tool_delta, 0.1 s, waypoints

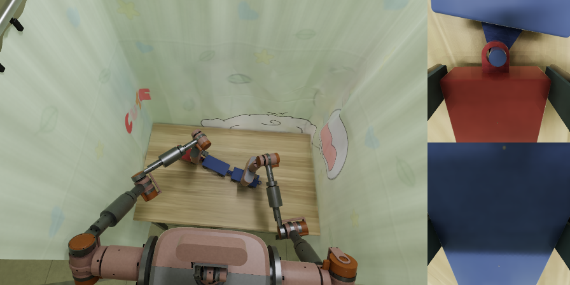R 178 1364 433, -15 99 5, -35 0 -94, 72. L -79 1355 552, -1 100 -1, -29 -1 -96, 72. Camera 1399, 1 90 43, 100 -1 0

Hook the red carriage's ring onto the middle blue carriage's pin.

R501500500500501500506 L501500499500501500506
